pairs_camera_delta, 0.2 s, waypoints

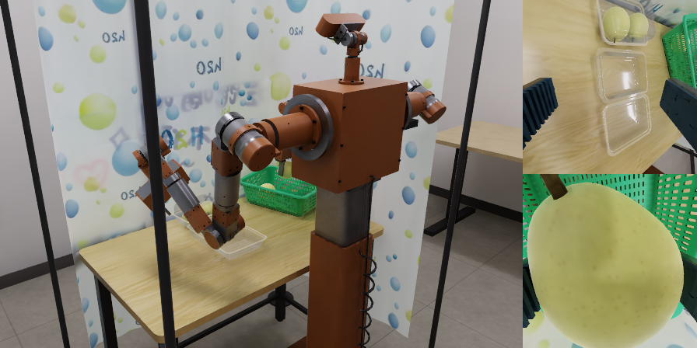R 110 -16 1904, -11 88 46, -69 27 -67, 75. L -284 94 1514, 20 49 85, 70 -68 22, 80. Camera 802, 0 -94 -34

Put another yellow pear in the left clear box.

R: position x=-12 y=+2 z=-21 rotation rx=-0.2 ry=-8.1 rz=-2.4 grip=-11 | L: position x=+0 y=+0 z=+0 grip=-1
